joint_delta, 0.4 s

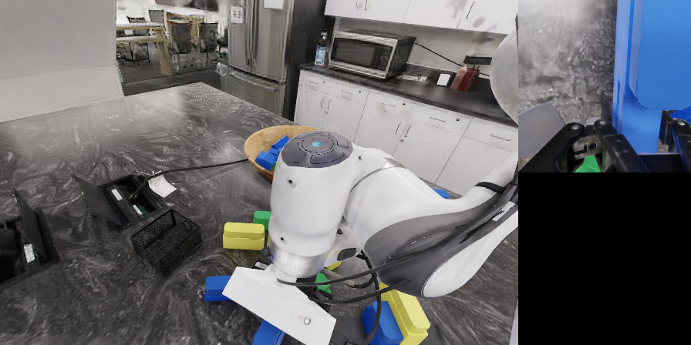R joints 5 17 34 -120 -13 132 132, 453 353 27, -2 0 -100, 100 7 -2, 44. Camera 386 580 496, 43 -69 -58, -83 -56 5

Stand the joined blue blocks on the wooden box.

R502490497490501507500497
